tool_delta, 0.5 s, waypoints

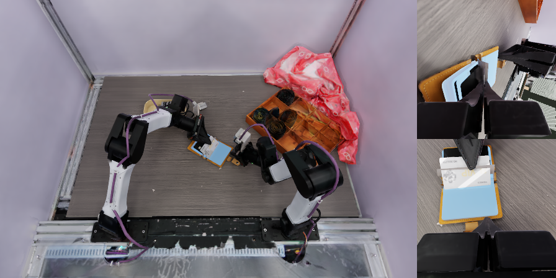R 83 948 467, -74 39 55, 60 -1 80, 0. L -15 935 515, 87 49 -12, 44 -86 -26, 1. Camera 966, -1 87 49, 100 2 0

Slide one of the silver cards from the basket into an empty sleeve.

R497499499501499501500 L501500496500501500499
